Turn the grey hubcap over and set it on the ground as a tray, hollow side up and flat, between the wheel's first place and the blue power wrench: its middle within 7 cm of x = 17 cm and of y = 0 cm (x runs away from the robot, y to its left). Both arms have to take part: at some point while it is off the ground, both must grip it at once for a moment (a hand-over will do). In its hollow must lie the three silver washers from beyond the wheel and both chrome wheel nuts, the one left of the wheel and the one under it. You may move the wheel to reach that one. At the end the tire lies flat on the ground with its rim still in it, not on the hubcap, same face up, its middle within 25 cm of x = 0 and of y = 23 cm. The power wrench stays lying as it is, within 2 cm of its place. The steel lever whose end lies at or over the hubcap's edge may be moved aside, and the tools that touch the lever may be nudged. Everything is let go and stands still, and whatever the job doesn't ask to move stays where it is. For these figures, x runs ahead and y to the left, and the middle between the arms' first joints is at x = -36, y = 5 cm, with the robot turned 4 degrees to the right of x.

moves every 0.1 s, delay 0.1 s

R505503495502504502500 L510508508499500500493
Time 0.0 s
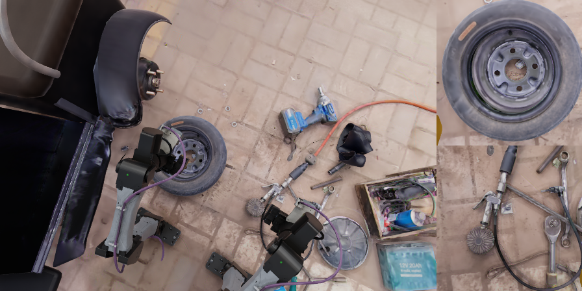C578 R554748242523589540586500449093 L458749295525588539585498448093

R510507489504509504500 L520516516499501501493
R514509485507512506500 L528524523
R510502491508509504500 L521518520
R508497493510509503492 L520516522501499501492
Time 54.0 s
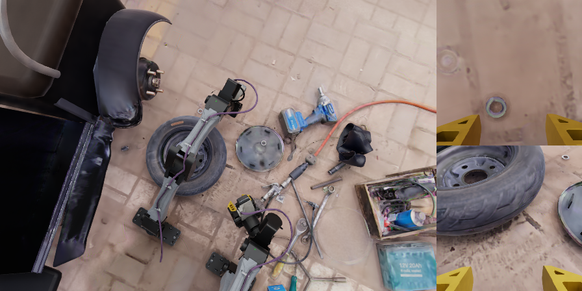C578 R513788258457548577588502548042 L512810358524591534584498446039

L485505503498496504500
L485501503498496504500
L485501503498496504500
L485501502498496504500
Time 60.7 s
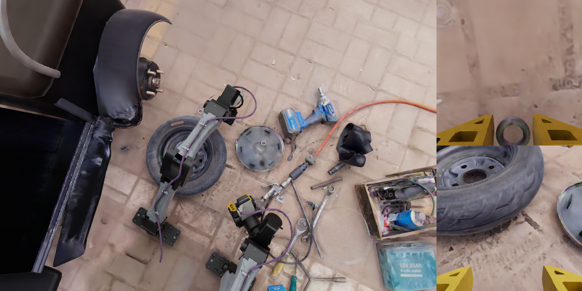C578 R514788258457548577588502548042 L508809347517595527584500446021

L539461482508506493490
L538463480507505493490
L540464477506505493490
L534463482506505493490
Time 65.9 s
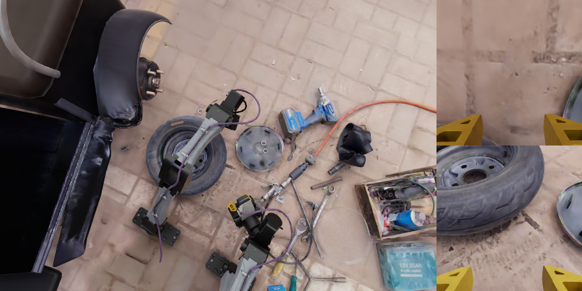C578 R514788258457548577588502548042 L506803340513596525592498462036

L469485516500497498500
L468485518501497498500
L469486519501497498500
L464489521500496499500
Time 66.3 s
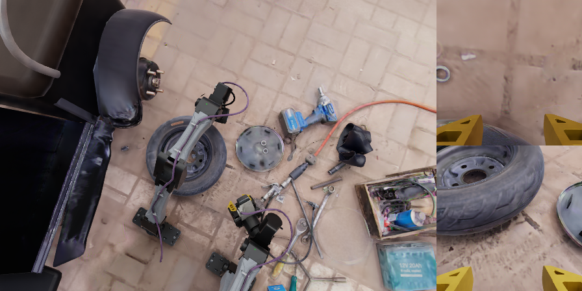C578 R514788258457548577588502548042 L496801345510596526595499468036

L470492518499497499500
L468502518497496500500
L469514515494497501500
L468519514493497501500
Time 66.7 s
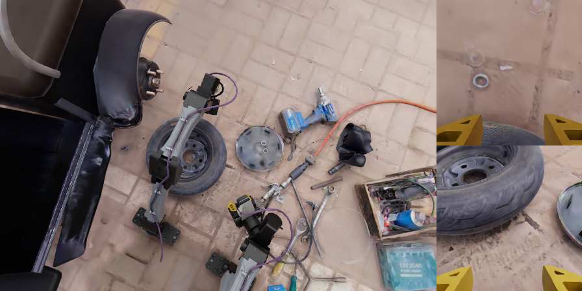C578 R514788258457548577588502548042 L486796353509595529597499474036

L475516509494498501500
L484519503493499501500
L493520500493501500500
L496524500493502500500
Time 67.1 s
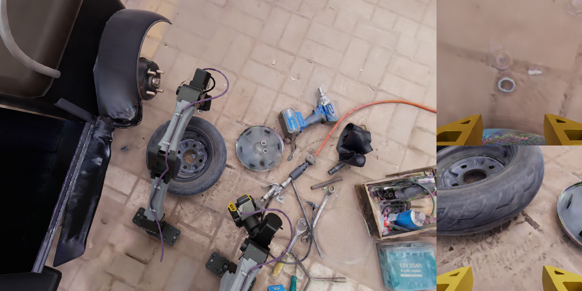C578 R514788258457548577588502548042 L478800357505597525598500479036

L497526498493502500500
L498522498493502500500
L498517499495502499500
L498515499495502499500
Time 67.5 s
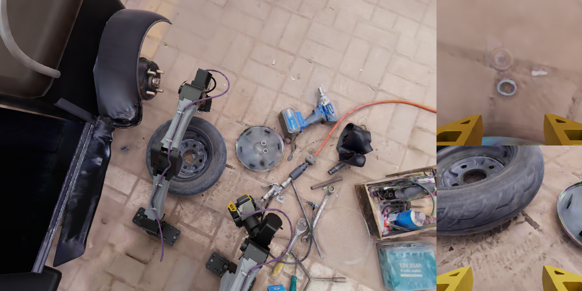C578 R514788258457548577588502548042 L478806357504598521598501479036

L497515498495501499500
L497517498495501499500
L497518498495501499500
L497514498495501499500
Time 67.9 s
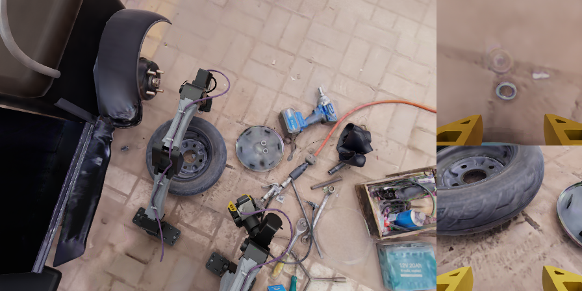C578 R514788258457548577588502548042 L478808357503598519598501479036

L497512499496501499500
L497509499496501499500
L496508498497501499500
L496507498497501499500
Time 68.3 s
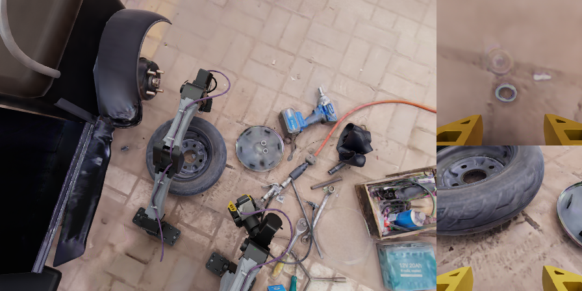C578 R514788258457548577588502548042 L478810357503598518598501479036

L496508498497501499500
L496508498497501499500
L497508497497501499500
L499507497497501499500
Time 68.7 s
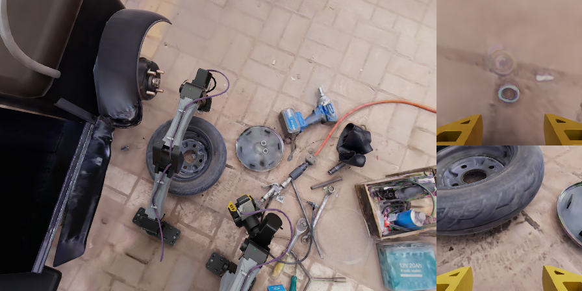C578 R514788258457548577588502548042 L477810357503598518598501478036

L501507496497500499500
L502505497
L502502498
hold
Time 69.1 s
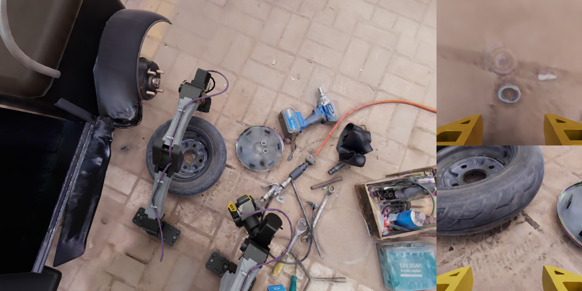C578 R514788258457548577588502548042 L477812357504599515597500478036

L501498500
L501497501
L501496502
L501496502
